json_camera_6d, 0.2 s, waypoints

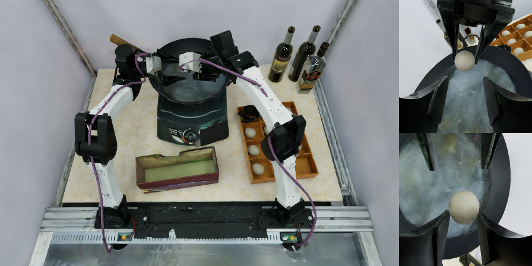R 7 -239 912, -63 -12 77, 1 -99 -15, 41. L -66 -234 892, 100 -6 -4, 6 100 -1, 57. Camera 959, -4 -48 -88
{"right": {"position": [0.007, -0.239, 0.912], "rotation": [-0.777, 0.088, -0.624, 0.008, -0.989, -0.150], "gripper": 0.041}, "left": {"position": [-0.066, -0.234, 0.892], "rotation": [-0.036, -0.003, -0.999, 0.064, 0.998, -0.006], "gripper": 0.057}}

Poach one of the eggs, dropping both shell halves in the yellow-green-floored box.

{"right": {"position": [0.007, -0.239, 0.912], "rotation": [-0.776, 0.087, -0.625, 0.010, -0.989, -0.150], "gripper": 0.030}, "left": {"position": [-0.046, -0.237, 0.893], "rotation": [-0.033, -0.008, -0.999, 0.066, 0.998, -0.010], "gripper": 0.058}}
